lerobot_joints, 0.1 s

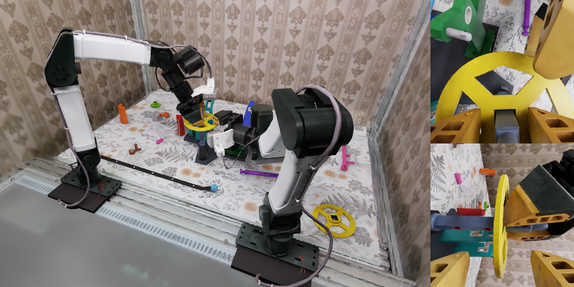R joints 30 78 19 51 -41 -95, 242 -38 173, 32 94 -12, 5 11 99, 52. L joints -43 91 78 -51 15 27, 256 19 179, 13 -48 -87, -95 -31 2, 39. Camera -405 -304 598, 76 31 -58, 38 -92 0
{"right_j1.pos": 30.3, "right_j2.pos": 78.1, "right_j3.pos": 18.9, "right_j4.pos": 51.1, "right_j5.pos": -40.9, "right_j6.pos": -95.1, "right_grip.pos": 56, "left_j1.pos": -42.9, "left_j2.pos": 91.4, "left_j3.pos": 78.3, "left_j4.pos": -51.1, "left_j5.pos": 15.1, "left_j6.pos": 26.9, "left_grip.pos": 42}

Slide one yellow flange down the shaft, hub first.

{"right_j1.pos": 30.8, "right_j2.pos": 79.6, "right_j3.pos": 19.1, "right_j4.pos": 53.5, "right_j5.pos": -40.6, "right_j6.pos": -94.7, "right_grip.pos": 58, "left_j1.pos": -42.9, "left_j2.pos": 91.4, "left_j3.pos": 78.3, "left_j4.pos": -51.1, "left_j5.pos": 15.1, "left_j6.pos": 26.9, "left_grip.pos": 0}
